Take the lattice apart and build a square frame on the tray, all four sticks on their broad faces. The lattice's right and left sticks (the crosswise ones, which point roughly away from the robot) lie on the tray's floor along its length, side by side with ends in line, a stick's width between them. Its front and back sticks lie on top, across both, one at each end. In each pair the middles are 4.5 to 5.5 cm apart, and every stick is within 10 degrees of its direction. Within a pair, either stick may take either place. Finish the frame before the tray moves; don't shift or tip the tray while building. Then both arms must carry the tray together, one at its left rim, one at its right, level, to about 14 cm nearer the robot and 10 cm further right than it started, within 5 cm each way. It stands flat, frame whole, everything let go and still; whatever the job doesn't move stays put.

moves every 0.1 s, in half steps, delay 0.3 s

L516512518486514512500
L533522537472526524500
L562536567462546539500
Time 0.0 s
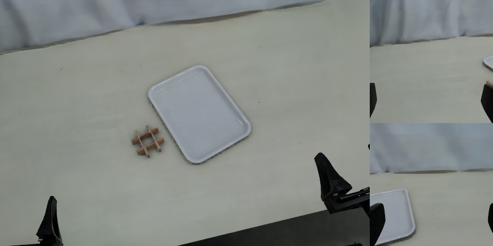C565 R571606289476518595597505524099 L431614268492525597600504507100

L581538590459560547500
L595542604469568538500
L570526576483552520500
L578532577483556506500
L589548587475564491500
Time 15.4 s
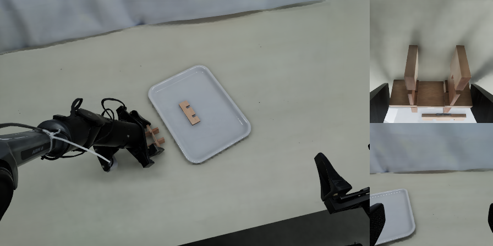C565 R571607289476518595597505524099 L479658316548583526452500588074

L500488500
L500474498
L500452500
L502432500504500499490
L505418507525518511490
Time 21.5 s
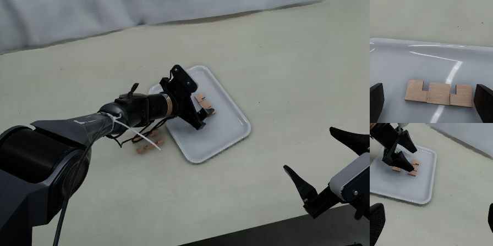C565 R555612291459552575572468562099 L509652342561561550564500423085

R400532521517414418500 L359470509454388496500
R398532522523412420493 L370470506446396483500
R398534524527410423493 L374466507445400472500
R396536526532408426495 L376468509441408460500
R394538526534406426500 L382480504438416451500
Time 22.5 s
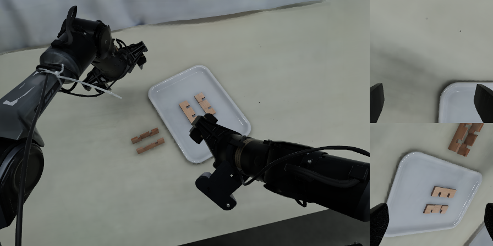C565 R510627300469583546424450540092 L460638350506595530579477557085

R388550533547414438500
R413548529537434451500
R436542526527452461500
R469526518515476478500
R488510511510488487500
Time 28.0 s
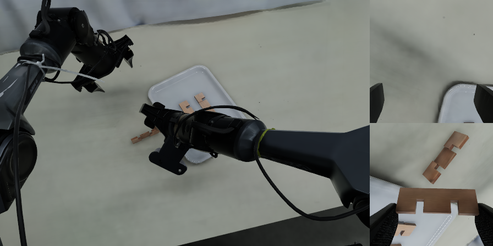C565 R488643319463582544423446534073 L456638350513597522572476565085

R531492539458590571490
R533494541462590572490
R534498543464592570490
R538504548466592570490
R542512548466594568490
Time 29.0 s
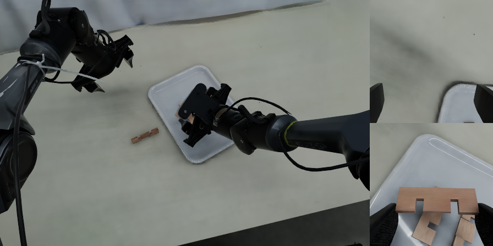C565 R505649333456568558563477575073 L456638350513597522572476565085

R503502521500516512490
R498490518505506507490
R494488515505504505490
R494488513504502503490
R494488513
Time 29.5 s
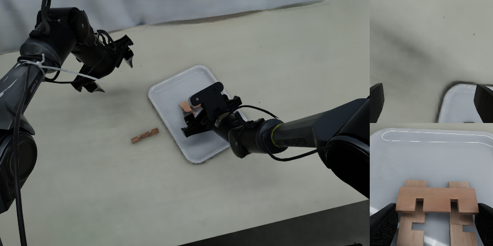C565 R510656337462566565585497553073 L456638350513597522572476565085

R495490509
R499494506
R500498502
hold
hold
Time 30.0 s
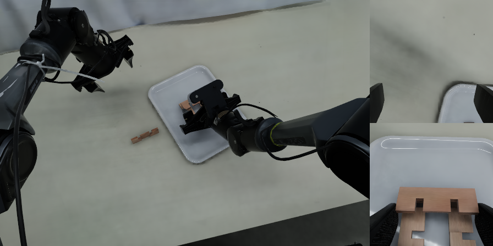C565 R509654339462565566586498552073 L456638350513597522572476565085

hold
R495504509504500503490
R492510517
R492520517
R492526511
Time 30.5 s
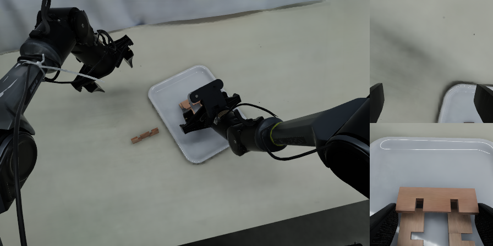C565 R509654339462565566586497552073 L456638350513597522572476565085

R495518505
R496510501
R498504500
R498504498
R498504498
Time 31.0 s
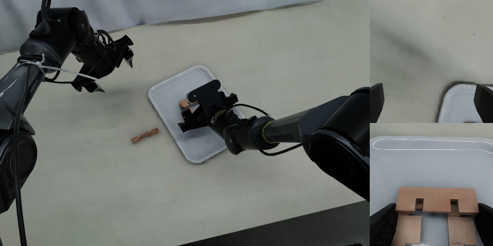C565 R508658342462563567586497551073 L456638350513597522572476565085

R498504498
hold
hold
hold
hold
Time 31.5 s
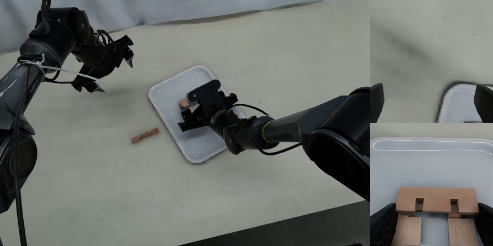C565 R508658342462563568586497551073 L456638350513597522572476565085

R500502498500500500514
R500502498500500500514
R500502498500498500508
hold
hold
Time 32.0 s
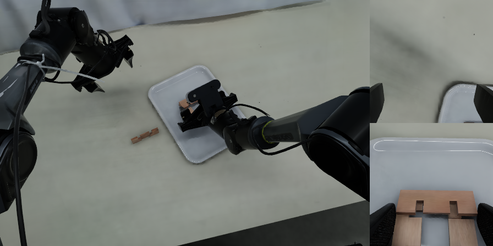C565 R508658342462563568586498551081 L456638350513597522572476565085

hold
R500472498503496496500
R497446494507490495500
R483434479513462476500
R470436466520438458500
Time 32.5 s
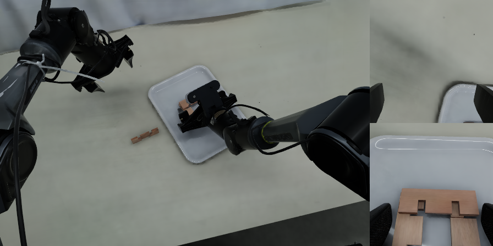C565 R507658342461563567585498552085 L456638350513597522572476565085

R462452454526420441500
R458464452529414435500
R456470454535412434500
R454468455537412434500
R454470455541412433500
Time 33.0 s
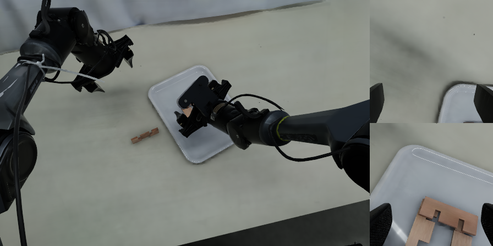C565 R503648337453566559560475576085 L456638350513597522572476565085

R455474458543414433500
R457476460545414434500
R457478460547416436500
R459478462549418434500
R460478464549420434500
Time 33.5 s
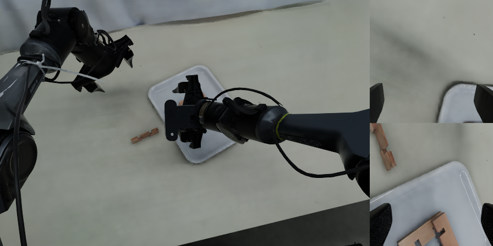C565 R494644329453575547489442581085 L456638350513597522572476565085

R462480467551422434500
R464486467552422432500
R464494469554422433500
R466500471554424431500
R465506473554428429500
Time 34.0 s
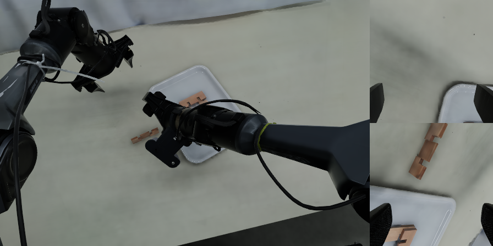C565 R485641321460579546425443534085 L456638350513597522572476565085

R465508475554430429500
R472514484545444439500
R479520493535458452500
R490514501522478471500
R497504504512490484500
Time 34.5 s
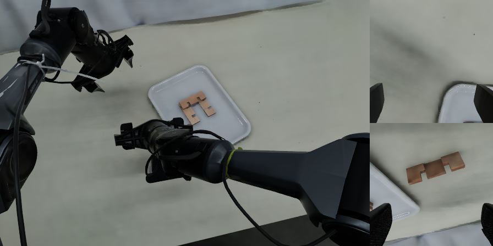C565 R477642314469578555406482472085 L456638350513597522572476565085

R502496502507498493500
R502494502505500495500
R502494502
R502494502
hold
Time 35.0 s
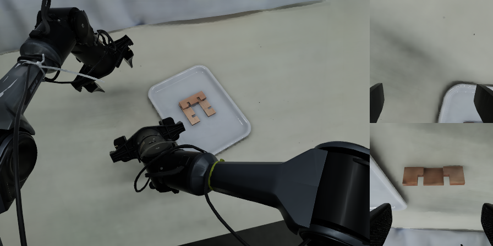C565 R475645314472576559409500458085 L456638350513597522572476565085

hold
hold
hold
hold
hold
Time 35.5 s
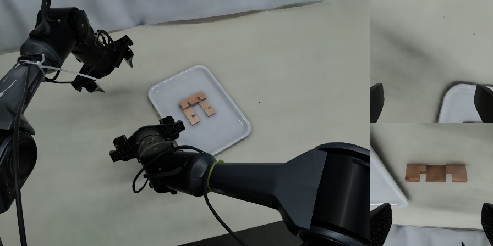C565 R475645314474575560409503458085 L456638350513597522572476565085

R494514511
R489528521
R489540523
R491546523
R495544520
R496542516
R495526509
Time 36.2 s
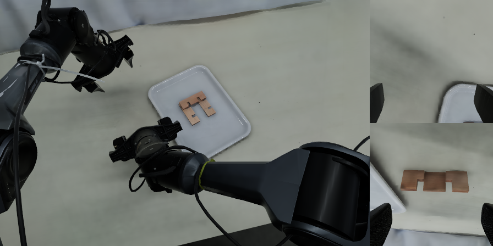C565 R474650316476576560410505457085 L456638350513597522572476565085

R497512508
R497500506
R497498506
R497498506
R497498506
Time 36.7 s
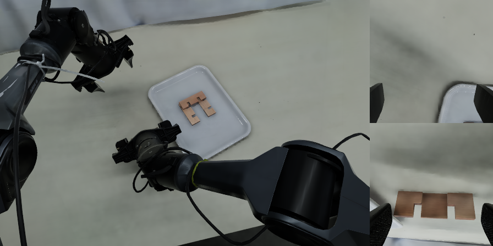C565 R473656317475576560410505457085 L456638350513597522572476565085

R499498504
hold
hold
hold
hold
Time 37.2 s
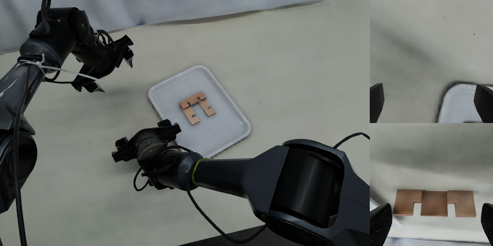C565 R473656318474576560410503457085 L456638350513597522572476565085

R502500500500498500478
R500500500500498500478
R502500500500500500490
R502502498500500500491
R502502498500500500491
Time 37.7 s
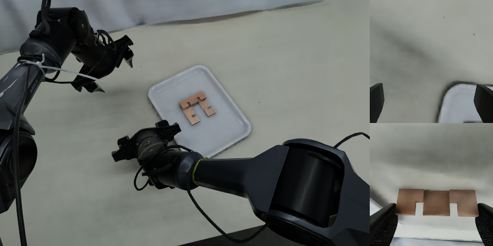C565 R473656318474575560410503457074 L456638350513597522572476565085

R502500498500500500491
R502488498
R502476498
R502454498498502502490
R502436500
